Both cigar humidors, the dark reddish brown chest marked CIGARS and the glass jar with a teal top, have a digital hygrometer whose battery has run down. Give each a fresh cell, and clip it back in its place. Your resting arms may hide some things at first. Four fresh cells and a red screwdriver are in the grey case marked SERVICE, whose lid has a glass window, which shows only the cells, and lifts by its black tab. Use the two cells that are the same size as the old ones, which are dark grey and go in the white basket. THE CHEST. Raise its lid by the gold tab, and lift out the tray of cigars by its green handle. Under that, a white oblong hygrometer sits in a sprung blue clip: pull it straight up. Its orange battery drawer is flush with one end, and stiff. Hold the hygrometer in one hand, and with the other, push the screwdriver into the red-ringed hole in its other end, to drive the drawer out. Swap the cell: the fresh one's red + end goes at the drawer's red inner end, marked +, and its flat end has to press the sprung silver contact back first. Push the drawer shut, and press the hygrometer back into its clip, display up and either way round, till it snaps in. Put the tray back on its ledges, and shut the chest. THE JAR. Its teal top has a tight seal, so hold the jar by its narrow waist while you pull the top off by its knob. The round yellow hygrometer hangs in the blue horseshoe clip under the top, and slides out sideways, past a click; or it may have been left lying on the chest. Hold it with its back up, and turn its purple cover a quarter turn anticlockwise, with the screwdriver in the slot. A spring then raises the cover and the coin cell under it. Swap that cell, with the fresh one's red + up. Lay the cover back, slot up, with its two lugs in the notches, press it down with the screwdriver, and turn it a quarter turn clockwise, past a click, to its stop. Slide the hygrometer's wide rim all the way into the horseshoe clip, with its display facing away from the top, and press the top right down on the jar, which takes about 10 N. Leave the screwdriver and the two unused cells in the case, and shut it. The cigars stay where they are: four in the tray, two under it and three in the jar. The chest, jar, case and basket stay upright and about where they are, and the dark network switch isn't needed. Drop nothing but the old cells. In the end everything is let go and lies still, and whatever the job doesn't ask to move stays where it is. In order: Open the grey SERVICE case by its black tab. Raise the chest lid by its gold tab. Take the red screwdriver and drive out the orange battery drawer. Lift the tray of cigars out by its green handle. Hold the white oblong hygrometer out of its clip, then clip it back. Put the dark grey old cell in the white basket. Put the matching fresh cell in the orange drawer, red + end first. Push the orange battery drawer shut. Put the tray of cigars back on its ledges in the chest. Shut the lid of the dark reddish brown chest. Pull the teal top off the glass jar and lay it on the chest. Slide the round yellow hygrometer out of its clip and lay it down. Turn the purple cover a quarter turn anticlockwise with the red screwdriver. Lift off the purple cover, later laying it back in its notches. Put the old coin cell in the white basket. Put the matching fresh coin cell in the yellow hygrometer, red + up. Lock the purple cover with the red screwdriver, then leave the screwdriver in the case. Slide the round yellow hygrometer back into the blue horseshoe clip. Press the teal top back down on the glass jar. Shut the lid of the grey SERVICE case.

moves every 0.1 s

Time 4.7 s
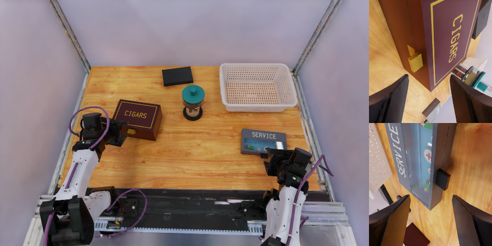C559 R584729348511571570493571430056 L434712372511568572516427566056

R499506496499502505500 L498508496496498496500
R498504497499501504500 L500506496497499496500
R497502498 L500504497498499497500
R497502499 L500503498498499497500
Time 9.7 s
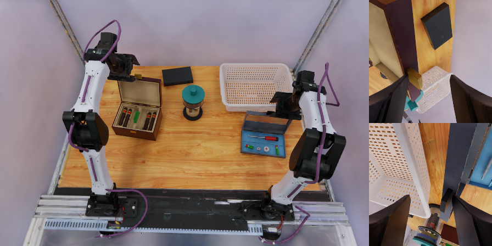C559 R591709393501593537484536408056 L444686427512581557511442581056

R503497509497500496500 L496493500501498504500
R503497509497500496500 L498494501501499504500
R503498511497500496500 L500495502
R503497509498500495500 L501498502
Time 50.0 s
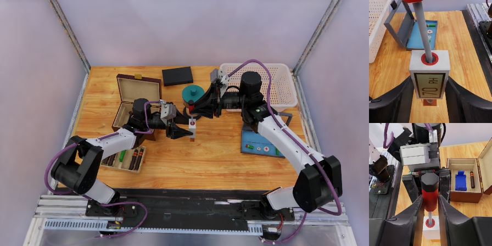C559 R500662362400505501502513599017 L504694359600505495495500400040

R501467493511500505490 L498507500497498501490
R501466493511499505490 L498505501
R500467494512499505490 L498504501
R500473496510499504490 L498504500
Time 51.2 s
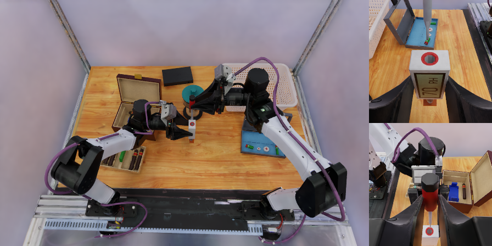C559 R501652361400500501501502600017 L504695359600505497497498400040

R499506502
R500505501
R500504501
R500503500
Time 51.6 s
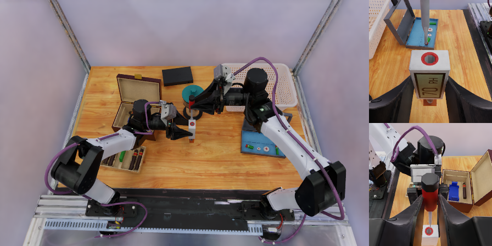C559 R501653361400500501501503600017 L504695359600505497497498400040

R500503500
R500503500
R500502500
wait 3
R506498496495505495490 L499505500495495503490
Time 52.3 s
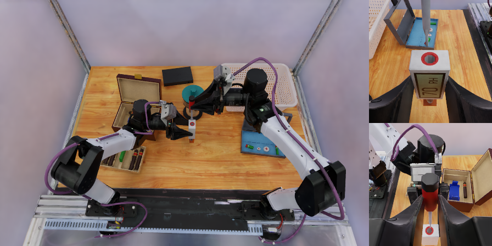C559 R501654361400501501501503600017 L504695359600505497497498400040

R511496493491509491490 L499509500489490505490
R516496490487513486490 L498513500484485506490
R521489488488516485490 L498515499480482507490
R524492488488517484490 L499516499479481508490
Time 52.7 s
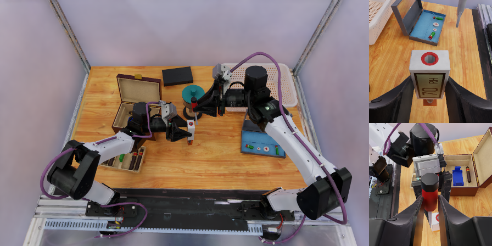C559 R504654360401513510512514598017 L503698360599510509511486402040

R525503489486517482490 L500517500478480508490
R525514492484517481490 L499517501478480508490
R526521494483517480490 L498519501477479508490
R527525495484518481490 L497520500477479509490
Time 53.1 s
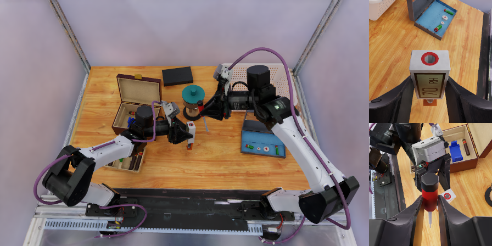C559 R509657358406529519527524593017 L503701360596519522527471408040

R527527497485518481490 L496519500477479509490
R527531498485518481490 L496518499478479508490
R527531499486517481490 L496516500478479508490
R527533500486517482490 L497514501479479508490
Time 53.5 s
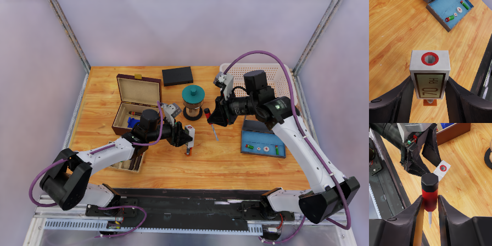C559 R517670357419552527547531582017 L502708359587535535549455425040

R526536502486517482490 L497511502480479507490
R525540502485518483490 L499506504481479506490
R525545501484518483490 L500500506483479505490
R520537500487514486490 L502496506488484504490
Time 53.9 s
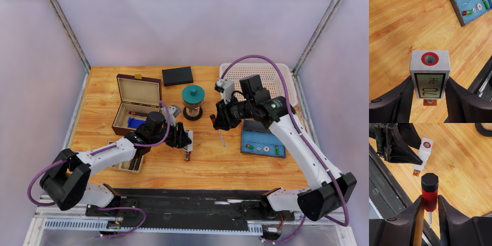C559 R522679358431566530561532572017 L500713358577548542563447444040

R519537500487514486490 L502498505488485504490
R519537500488514487490 L502501504487485505490
R517532499490513489490 L503501503489487504490
R518536497489514488490 L503503503488486504490
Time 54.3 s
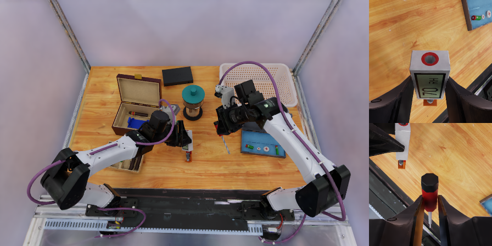C559 R527691358443577528573531561017 L500714358569556546572444460040

R518537498489514487490 L502506502486485505490
R516532498490513488490 L503504503488487504490
R517536497489513487490 L504504503487486505490
R518537497489514487490 L503505502486486505490
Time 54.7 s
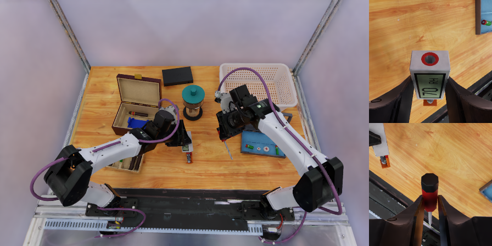C559 R532703357457587524582527550017 L499717358559566546580443478040

R516532496491513489490 L503504502488487505490
R517535495490514488490 L502506501487486505490
R517536494490515487490 L501507500486485506490
R514529496492513489490 L502505500488487505490
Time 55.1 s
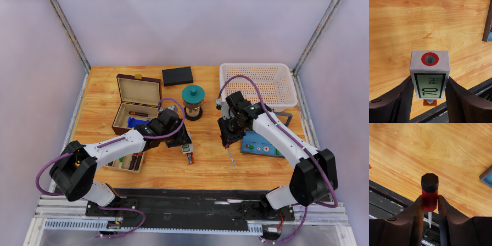C559 R536715354470594517590522538017 L499719359550574544584446496040

R514532494491514487490 L502506500487486505490
R515533493491514487490 L501508499486485506490
R513528494493513488490 L502506499488488505490
R515531490492514487490 L502508499486487506490
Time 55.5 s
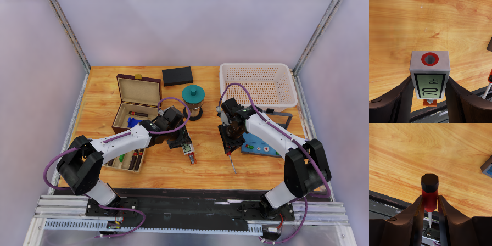C559 R539724351480598510595516528017 L499721359543581541585449512040

R515532488491515486490 L500509498485485507490
R512524491494512489490 L501507499487488506490
R512525490494512489490 L500509498486486507490
R512523490495511490490 L498511496484485508490
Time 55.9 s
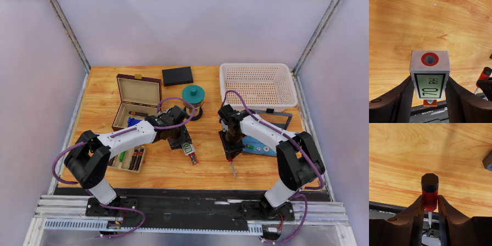C559 R543733347492600502598508517017 L499725359534588534584456531040

R510523492497509491490 L499512496482482509490
R509523493497507493490 L498514496480481509490
R506519498499505495490 L496515494479481510490
R503515503501504496490 L495516493479480510490
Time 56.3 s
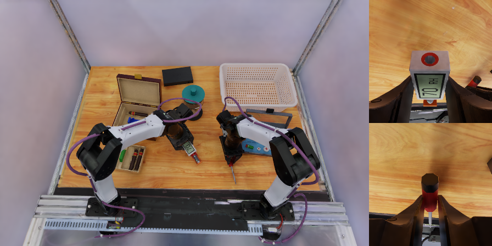C559 R544740345497600498599504513017 L500729359523595523580468551040

R503509504502504497490 L494516493478480510490
R503505503501503497490 L494516492477479509490
R504501501501503497490 L494516491478481509490
R504500501500503497490 L495516490479482508490
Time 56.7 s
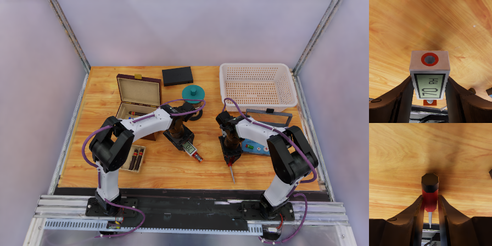C559 R544742346496600499599504512017 L499735360513599510571484569040

R505500500500503497490 L495516489482486507490
R505500499500503497490 L495517490485490506490
R505499499500502497490 L494516491490493506490
R504499499500502497490 L493514492493496505490
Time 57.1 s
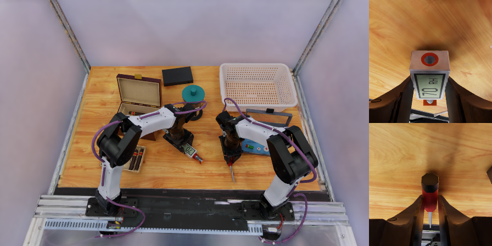C559 R544742346498600500599502511017 L498740360508600502564493576040

R503499499 L493511493495498505490
L493508493495499505490
L491510492495499506490
L489512492495500507490
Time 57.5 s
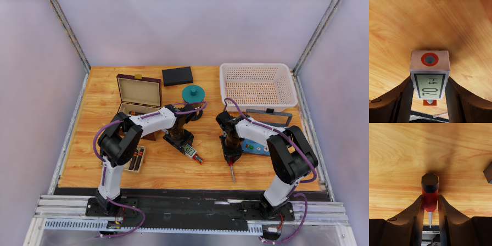C559 R545742346499600501600501509017 L498741360508600501563494578040

L487513492495500508490
L485515492495500509490
L485515492495500509490
L485515492495500509490
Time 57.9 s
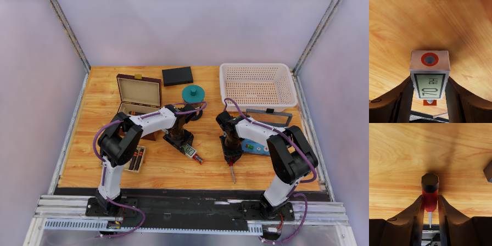C559 R545742346500600500600500509017 L498741360508600501563494578040

L485515492495500509490
L485515492495500509490
L486515493496500509490
L486515493496500508490
L486515493496500508490
L486515493496500508490
L486515493496500509490
R499499501500499501519 L486515493496500509490
R499499501500499501519 L486515493496500508490
R499499501500500501518 L486515493496500508490
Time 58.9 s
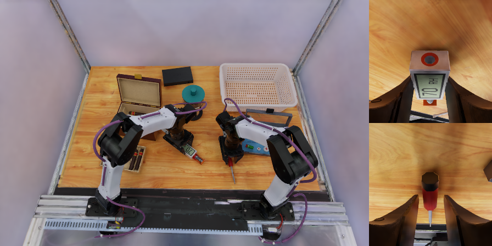C559 R545742346500600500600500510034 L498741360508600501563494578040

L486515493496500508490
L486515493496500509490
L486515493496500509490
L486515493496500508490
R499492501 L486515493496500508490
R499485501 L486515493496500508490
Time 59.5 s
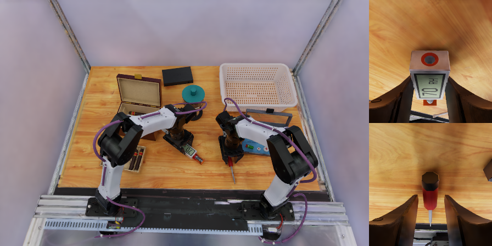C559 R545742346500600500600500510035 L498741360508600501563494578040

R500478500 L486515493496500509490
R500474499 L486515493496500509490
R502474496505494503500 L486515493496500509490
R502476494510489506500 L486515493496500508490
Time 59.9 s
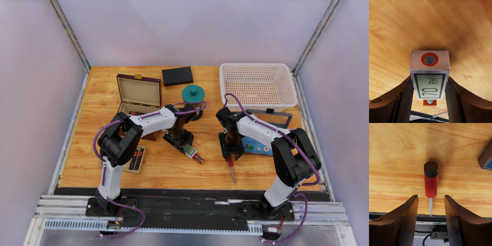C559 R545737347499600501599501510035 L498741360508600501563494578040

R499479493514485508487 L486515493496500508490
R495484491515482508487 L486515493496500508490
R487488493515480508491 L486515493496500509490
R480490498516480509500 L486515493496500509490
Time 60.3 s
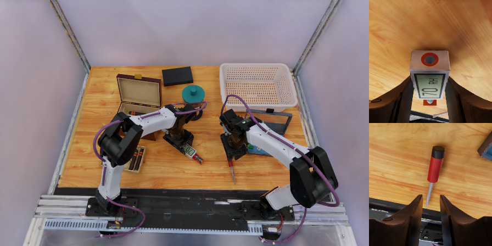C559 R543728344490598515596506527023 L498741360508600501563494578040

R473492502516480509500 L486515493496500508490
R468492505517481510500 L486515493496500508490
R463494507518481510500 L486515493496500508490
R460496509519481511500 L486515493496500508490
